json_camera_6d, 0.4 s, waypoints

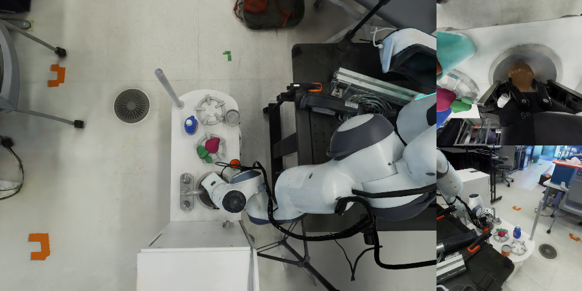R -20 191 1033, -20 7 98, -5 99 -9, 49. Camera 1035, 0 -13 -99
{"arm": {"position": [-0.020, 0.191, 1.033], "rotation": [0.979, 0.069, 0.194, -0.053, 0.995, -0.087], "gripper": 0.049}}

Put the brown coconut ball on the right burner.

{"arm": {"position": [0.006, 0.187, 0.974], "rotation": [0.979, 0.069, 0.191, -0.053, 0.995, -0.087], "gripper": 0.009}}
